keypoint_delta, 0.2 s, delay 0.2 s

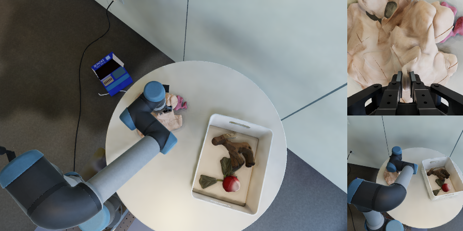R -70 1138 310, 0 100 0, 100 0 -9, 10. Camera 1263, 0 97 25, 100 0 0

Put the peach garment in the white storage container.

R501481500509500498490500500
